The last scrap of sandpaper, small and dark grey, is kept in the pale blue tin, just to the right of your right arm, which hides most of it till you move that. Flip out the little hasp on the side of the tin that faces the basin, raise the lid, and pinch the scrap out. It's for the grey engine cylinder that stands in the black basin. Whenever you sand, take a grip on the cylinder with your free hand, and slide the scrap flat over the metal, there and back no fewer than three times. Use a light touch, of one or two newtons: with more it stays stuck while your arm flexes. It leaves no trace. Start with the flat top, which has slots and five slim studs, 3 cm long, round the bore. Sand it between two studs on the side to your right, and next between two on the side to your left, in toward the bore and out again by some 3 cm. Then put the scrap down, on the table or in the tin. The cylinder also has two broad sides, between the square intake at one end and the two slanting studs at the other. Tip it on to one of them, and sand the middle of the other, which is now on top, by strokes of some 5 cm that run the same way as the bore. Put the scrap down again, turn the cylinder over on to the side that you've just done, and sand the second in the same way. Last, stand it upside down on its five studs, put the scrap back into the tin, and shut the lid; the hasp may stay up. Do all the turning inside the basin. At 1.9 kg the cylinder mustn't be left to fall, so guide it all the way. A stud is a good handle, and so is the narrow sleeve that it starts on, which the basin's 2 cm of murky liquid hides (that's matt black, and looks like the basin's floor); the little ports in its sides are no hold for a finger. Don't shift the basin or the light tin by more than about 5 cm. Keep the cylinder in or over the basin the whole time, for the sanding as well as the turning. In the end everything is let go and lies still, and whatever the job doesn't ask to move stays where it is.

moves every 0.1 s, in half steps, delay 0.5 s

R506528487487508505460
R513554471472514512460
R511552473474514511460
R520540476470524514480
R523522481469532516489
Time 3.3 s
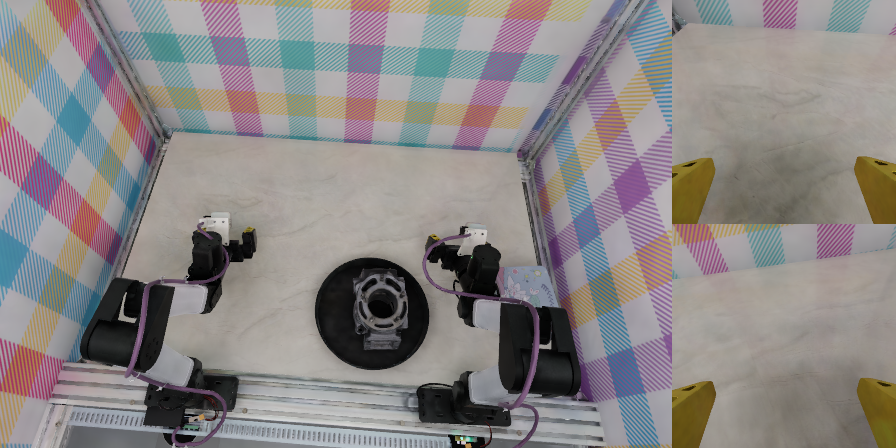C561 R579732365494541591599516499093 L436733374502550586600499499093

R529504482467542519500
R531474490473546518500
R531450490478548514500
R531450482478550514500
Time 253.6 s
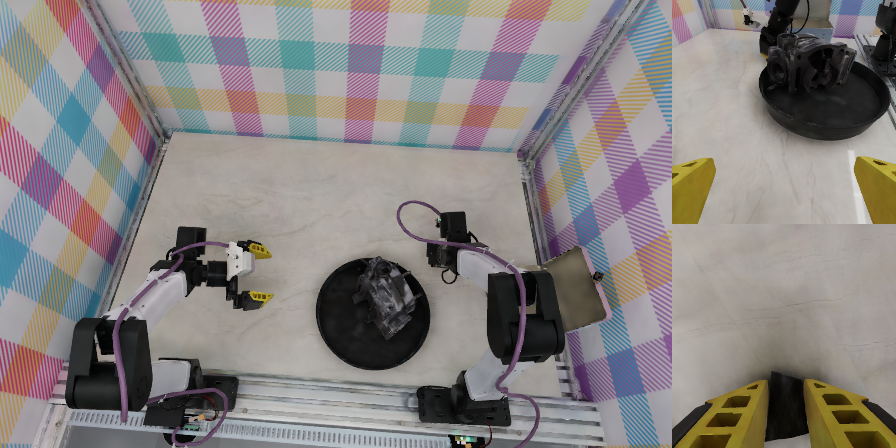C561 R576750361510589545599494489022 L469717334591539512512502401092

R482502501500496510500
R484504499498494509500
R483506497498496509500
R485506487492496510500
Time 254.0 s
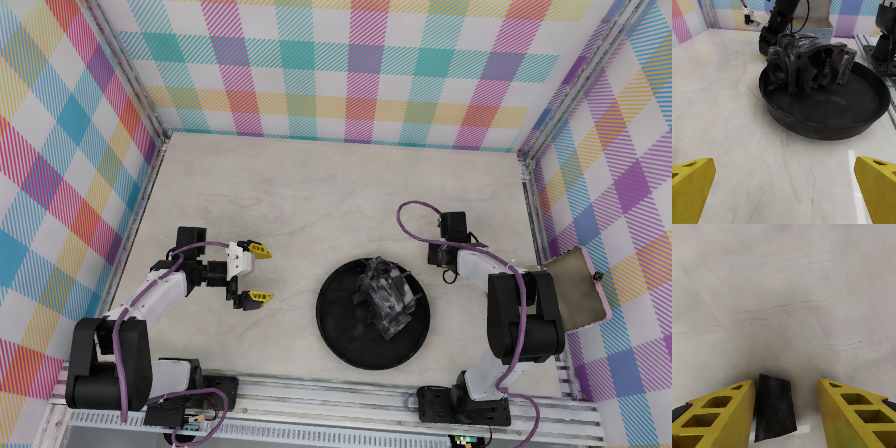C561 R579750361514588545599490487039 L469717334591539512512502401092

R485508476487496509500
R484488472485496509500
R485468466483496507500
R485430487492496510500
R483392516508494509500
R468402523510492518500
R454420523511490526500
R444446505500490541500
R437460490492490551500
R435454488491494557500
R431450489491496561500
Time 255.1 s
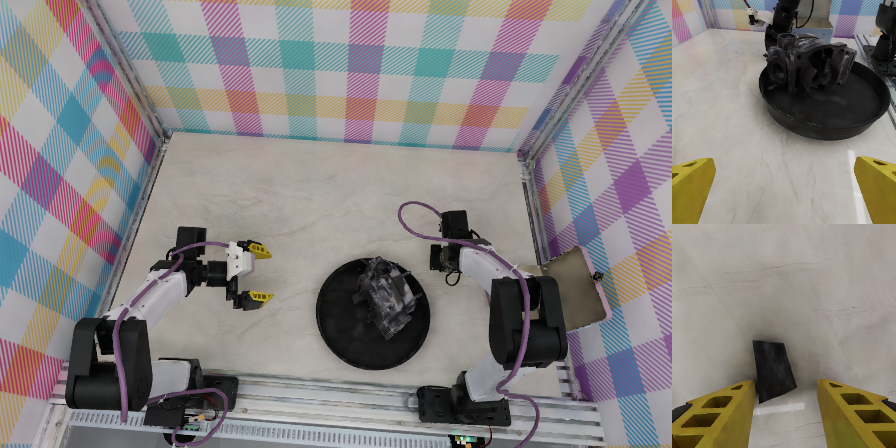C561 R579747355515592535599489488039 L469717334591539512512502401092

R426446488492498563500
R424442488490500565500
R422436489490504565500
R422430489491506567500
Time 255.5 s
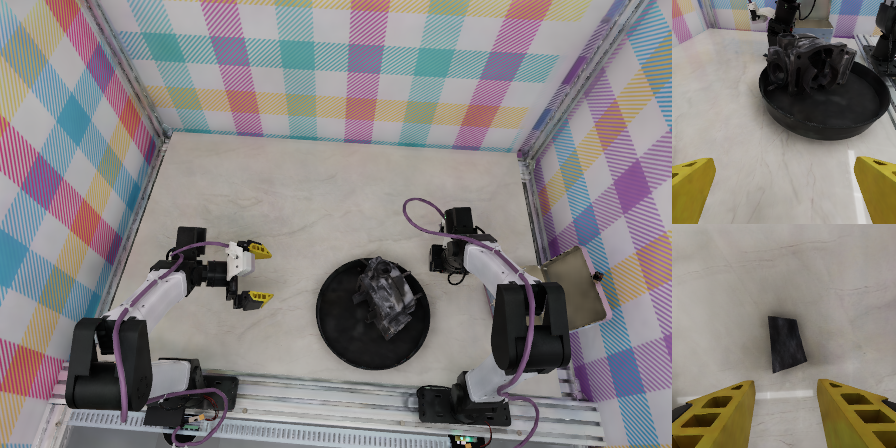C561 R576745351504596527599499489039 L469717334591539512512502401092

R424426488489508567500
R427422490489510567500
R427414494489512567500
R427410494487514568500
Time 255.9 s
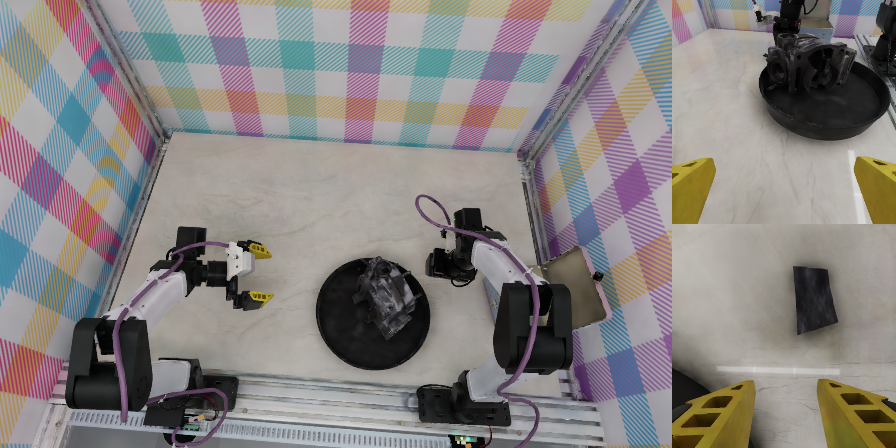C561 R571744344484597516597519486039 L469717334591539512512502401092

R430406497489516569500
R433404501489516569500
R438402508491518569500
R442400515491520569500
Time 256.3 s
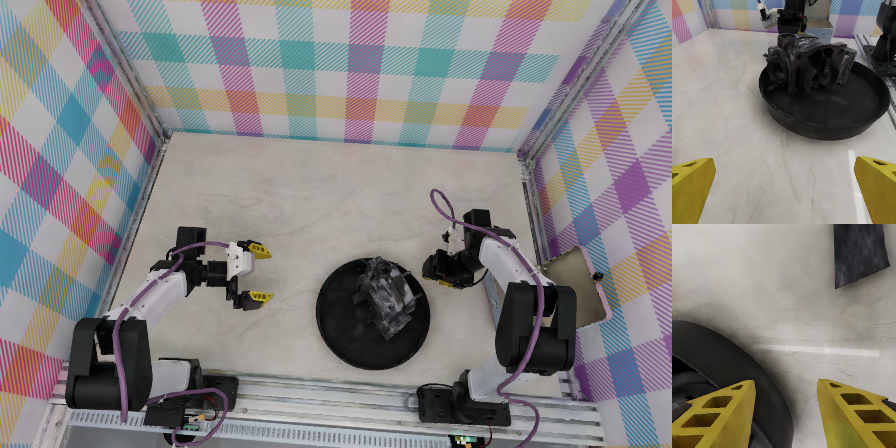C561 R565740339462592507590538478039 L469717334591539512512502401092

R447404521493522569500
R449408522493524569500
R454412523493526569500
R458416524491526569500
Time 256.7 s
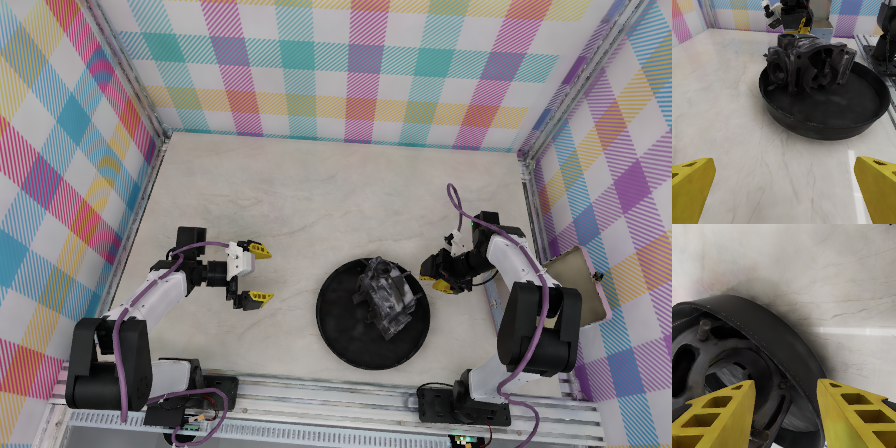C561 R559733335442581502576555466039 L469717334591539512512502401092

R470430522489526561500
R479446518488524553500
R483450516494518542500
R482452514498514533500
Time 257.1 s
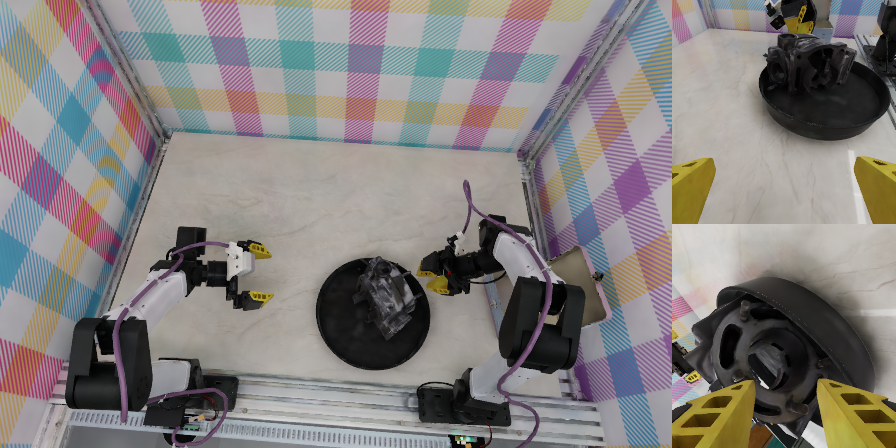C561 R555726334425566503558567455039 L469717334591539512512502401092

R480452514501510526500
R482454514503508524500
R483454516505508524500
R483454516505508524500
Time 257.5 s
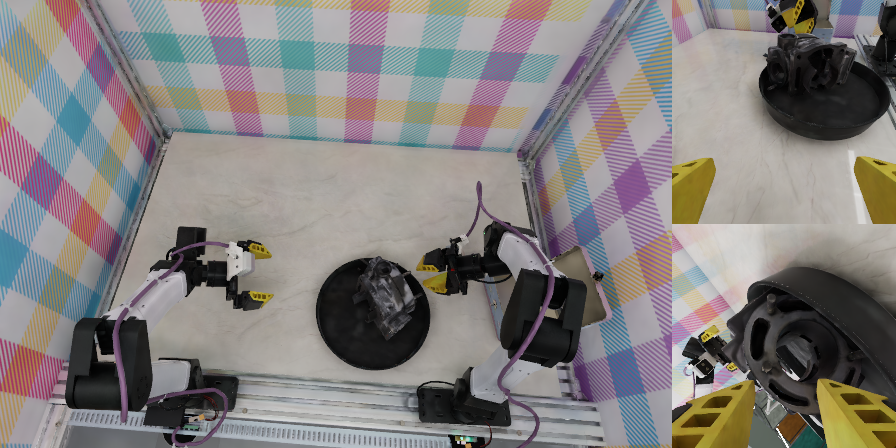C561 R554723336415552507540573445039 L469717334591539512512502401092

R485458515504508522500
R489464514505506517500
R491470514507504513500
R494476511506502509500
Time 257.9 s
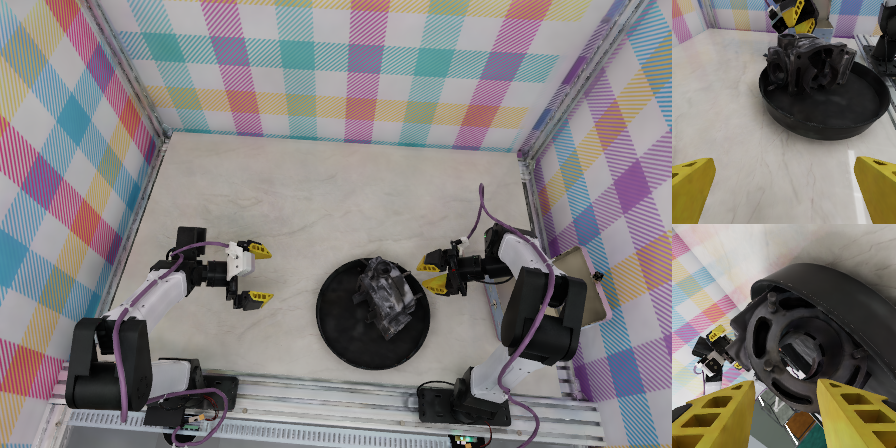C561 R554723335413549507537573442039 L469717334591539512512502401092

R496482511507502505500
R500488508
R499494504
R501496504
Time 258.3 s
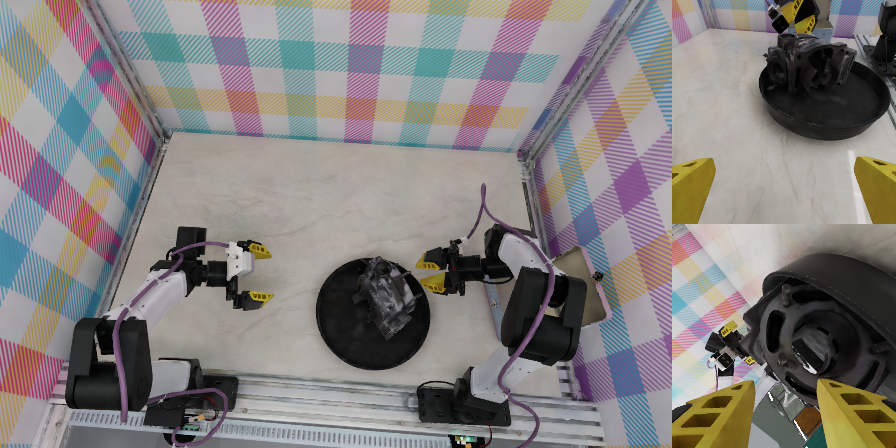C561 R552720336410543509530575441039 L469717334591539512512502401092

hold
hold
hold
hold
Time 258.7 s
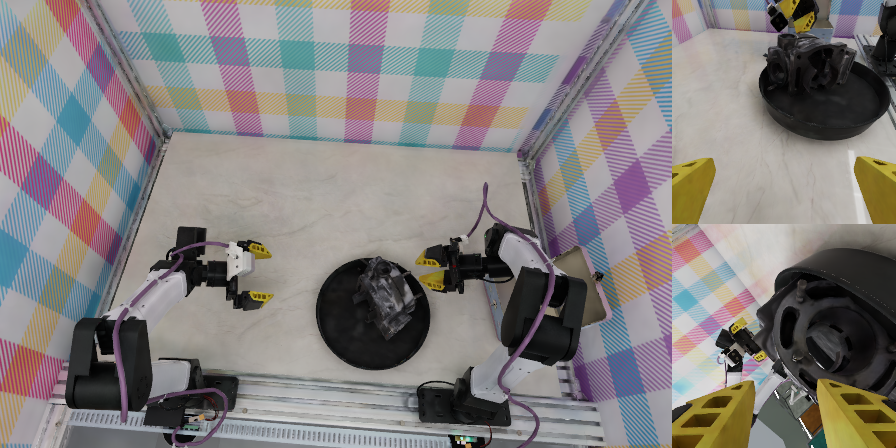C561 R552718337409540511526576441039 L469717334591539512512502401092

hold
hold
R502504502
R502504502
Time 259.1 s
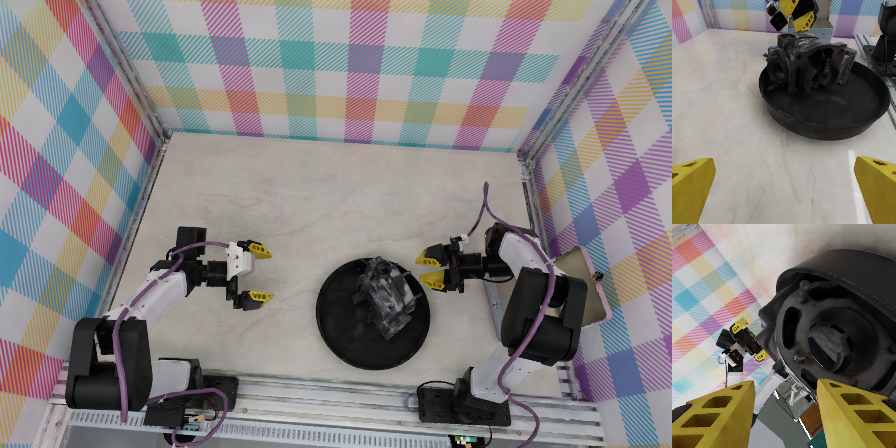C561 R552717337409540511526577442039 L469717334591539512512502401092

R488516502502498498483
R478524504503498495483
R474530501503498495490
R473534495
R482530493
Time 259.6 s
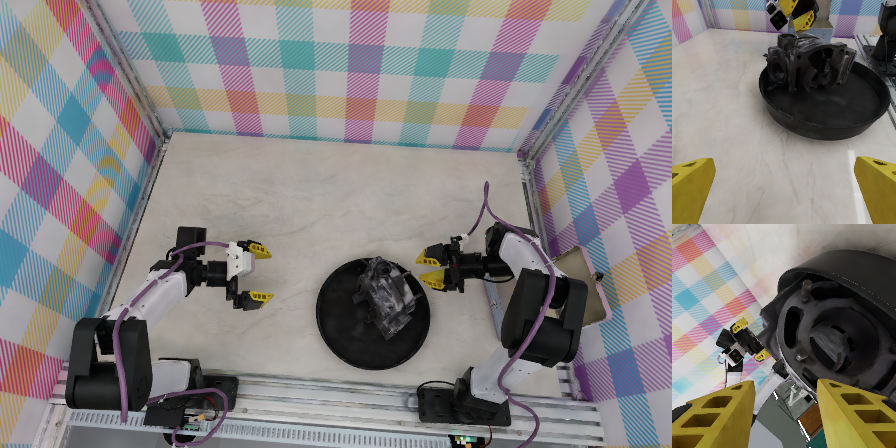C561 R552717337409540512526577442039 L469717334591539512512502401092

R485526495
R484524493
R480526490498498500500
R477528488
